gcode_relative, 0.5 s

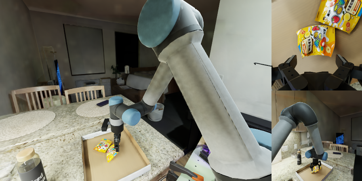R 510 188 -43, 0 0 -100, 85 -53 0, 85. Camera 11 422 466, 77 -56 -29, -59 -81 1

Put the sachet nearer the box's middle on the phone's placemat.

G91 G1 X-0.6 Y-0.4 Z-22.4 A0.0 B0.0 C0.3 S84.9
